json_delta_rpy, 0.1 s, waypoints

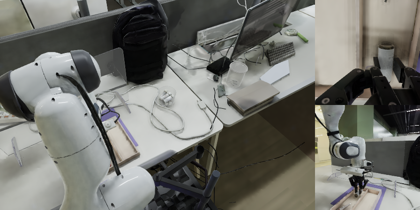R 479 -68 31, -1 -1 -100, -6 100 -1, 28. Camera -211 -25 981, 58 -33 -75, -50 -87 0

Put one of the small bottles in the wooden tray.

{"arm": {"position": {"x": 0.3, "y": -0.3, "z": -0.5}, "rotation": {"roll": 0.4, "pitch": 0.2, "yaw": 0.5}, "grip": 0.40}}
